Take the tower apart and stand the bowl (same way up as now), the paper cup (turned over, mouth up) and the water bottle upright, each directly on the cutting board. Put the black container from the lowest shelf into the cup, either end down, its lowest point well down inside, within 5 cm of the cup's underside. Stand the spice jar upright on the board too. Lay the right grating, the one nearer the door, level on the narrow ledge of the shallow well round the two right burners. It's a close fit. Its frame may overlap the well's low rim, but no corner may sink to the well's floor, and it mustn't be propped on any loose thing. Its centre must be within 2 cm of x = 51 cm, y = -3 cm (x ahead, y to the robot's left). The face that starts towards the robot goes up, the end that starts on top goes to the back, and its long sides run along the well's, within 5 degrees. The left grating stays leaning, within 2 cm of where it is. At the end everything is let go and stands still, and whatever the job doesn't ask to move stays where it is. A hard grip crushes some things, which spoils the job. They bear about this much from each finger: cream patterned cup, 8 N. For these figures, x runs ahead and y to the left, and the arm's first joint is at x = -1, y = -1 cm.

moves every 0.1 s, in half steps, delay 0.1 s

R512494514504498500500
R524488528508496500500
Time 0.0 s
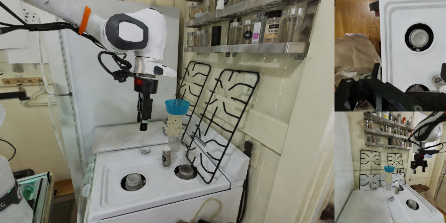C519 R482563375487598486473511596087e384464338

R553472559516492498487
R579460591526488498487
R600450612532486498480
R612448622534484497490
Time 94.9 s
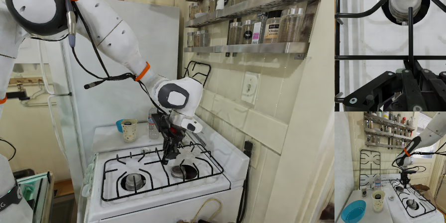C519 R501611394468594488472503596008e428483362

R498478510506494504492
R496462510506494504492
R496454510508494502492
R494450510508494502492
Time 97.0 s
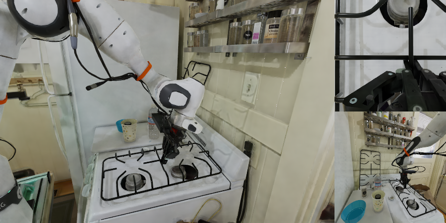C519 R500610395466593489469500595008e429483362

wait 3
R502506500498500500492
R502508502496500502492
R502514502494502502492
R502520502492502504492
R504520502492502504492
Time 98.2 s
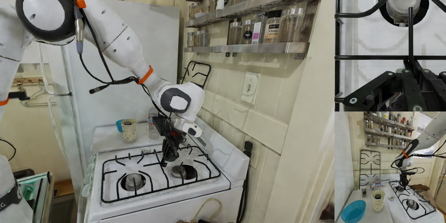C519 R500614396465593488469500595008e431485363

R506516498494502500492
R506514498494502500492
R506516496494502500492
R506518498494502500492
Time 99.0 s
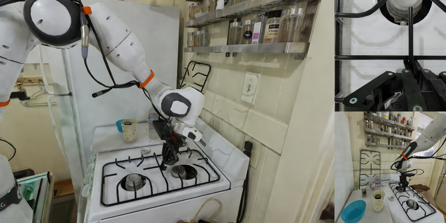C519 R500618396464592487469501595008e433487365

R506514500
R506516498
R506516498
R506516498
R506516498
R506516498
R506516498
R506514498
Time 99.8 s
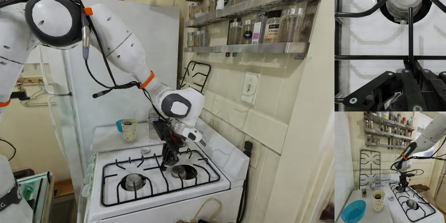C519 R500619396464592487469501595008e433488365

R506514498
R504514496
R504514496
R502514496
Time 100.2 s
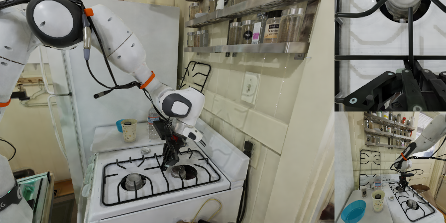C519 R500619396464592487470502595008e434488365

R502514494
R502514494
R502514494
R502514494498500500527
R502514494498500500527
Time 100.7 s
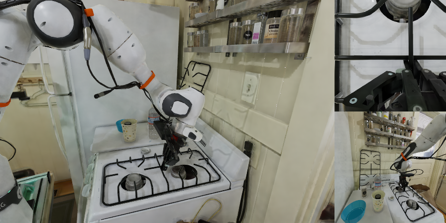C519 R501619396464592486470502595008e434488365

R502514494498500500526
R500510494500498500517
R498502496500498500509
R498496498
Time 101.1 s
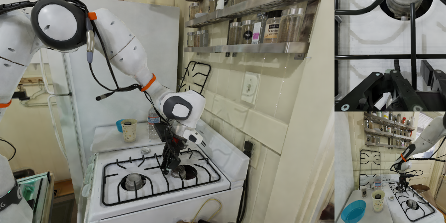C519 R501621396463592486471503596035e435490366

R498492500
R498492500
R496492498
R496494498
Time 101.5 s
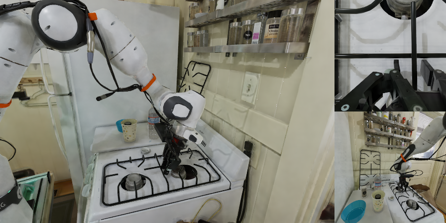C519 R501621396464592485470503595035e435490366

R496494498
R496494498
R500480500
R506466502
R512434504502500498500
R516406504
R500374492504500492500
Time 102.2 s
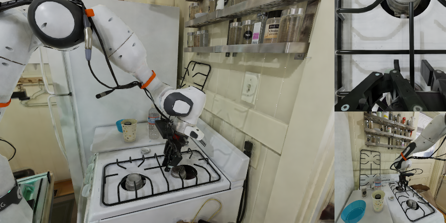C519 R503615397466593486470503595035e432486364

R480352480506498484500
R455340467510498478500
R431334457512500474500
R419338451514500472500
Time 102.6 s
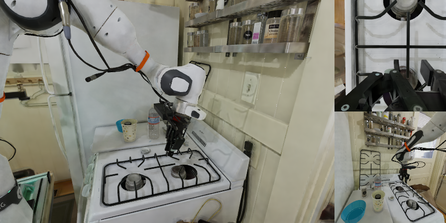C519 R505596395474596489470503595035e423478359

R417346451514500470500
R429384459512502474500
R442418469510502480500
R460462481506504488500
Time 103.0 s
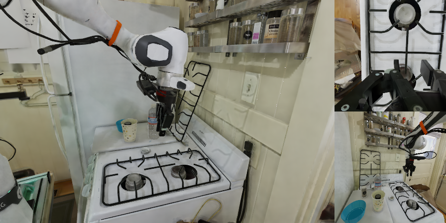C519 R495570388488599495468500595035e401466345

R476492490502504492500
R490508498
R496514502
R500512502
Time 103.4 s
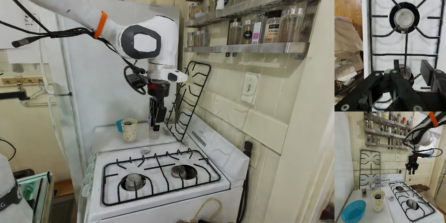C519 R492568387490599497468500595035e394464341

R502508502
R502506502
hold
hold
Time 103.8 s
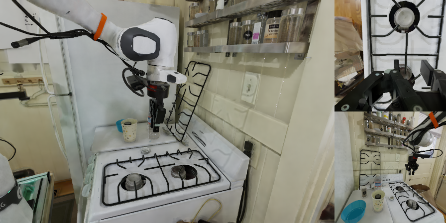C519 R492569387491600496470501595035e394464341

hold
hold
hold
hold
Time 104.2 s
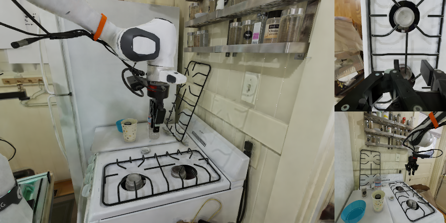C519 R492569387491600496470501595035e394464341

hold
hold
hold
hold
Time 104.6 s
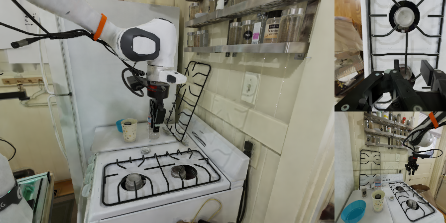C519 R492569387491600496470501595035e394464341

hold
hold
hold
hold
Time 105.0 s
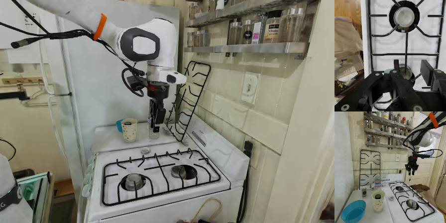C519 R492569387491600496470501595035e394464341

hold
hold
hold
hold
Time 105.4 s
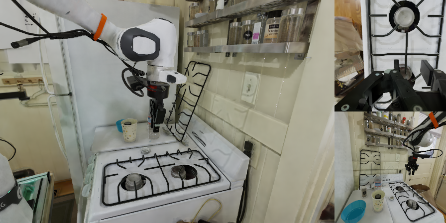C519 R492569387491600496470501595035e394464341

done
